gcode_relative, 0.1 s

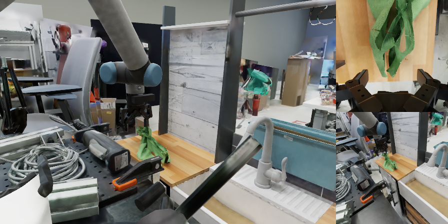R 561 380 163, 0 0 -100, -100 -3 0, 85. Camera 138 -472 505, 55 79 -28, 82 -57 0

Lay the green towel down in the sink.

G91 G1 X0.1 Y0.0 Z1.8 A0.0 B0.0 C0.0 S84.9
